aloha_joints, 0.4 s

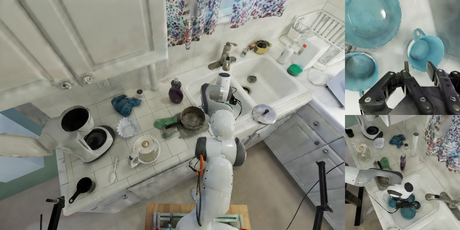R joints -9 63 -3 -51 -1 101 -104, 712 -157 116, -23 -2 -97, -97 -5 23, 35. Camera 67 134 1205, 51 2 -86, 2 -100 -1
[-0.164, 1.099, -0.059, -0.891, -0.016, 1.761, -1.809, 0.42]

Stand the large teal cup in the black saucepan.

[-0.174, 1.147, -0.053, -0.813, -0.018, 1.741, -1.847, 0.42]
